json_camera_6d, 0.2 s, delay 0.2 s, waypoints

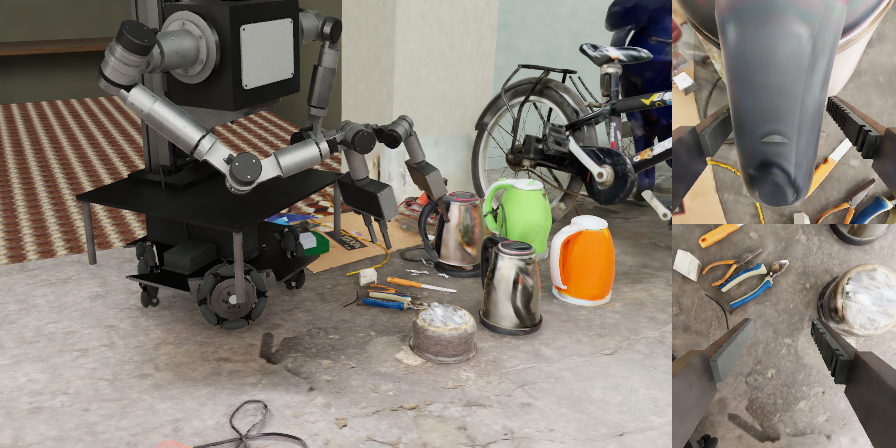R 111 43 1879, 28 82 51, 60 26 -75, 46. L 311 -27 2247, 40 81 43, 29 34 -90, 64. Base. Camera 919, 0 -94 -34
{"right": {"position": [0.111, 0.043, 1.879], "rotation": [0.747, -0.515, 0.420, 0.605, 0.264, -0.752], "gripper": 0.046}, "left": {"position": [0.311, -0.027, 2.247], "rotation": [0.870, -0.482, 0.103, 0.292, 0.337, -0.895], "gripper": 0.064}, "base": [0.000, 0.000, 0.000]}

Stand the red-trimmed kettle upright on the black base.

{"right": {"position": [0.110, 0.043, 1.879], "rotation": [0.750, -0.514, 0.416, 0.601, 0.269, -0.753], "gripper": 0.046}, "left": {"position": [0.310, -0.031, 2.247], "rotation": [0.870, -0.482, 0.104, 0.293, 0.337, -0.895], "gripper": 0.066}, "base": [0.000, 0.000, 0.000]}
